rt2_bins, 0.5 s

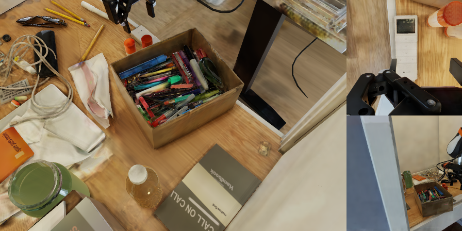R 578 -72 90, -1 14 -99, 100 6 0, 76. Camera 835 373 572, -28 -34 -89, -77 64 0

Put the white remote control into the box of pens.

0 123 125 118 112 126 128 36
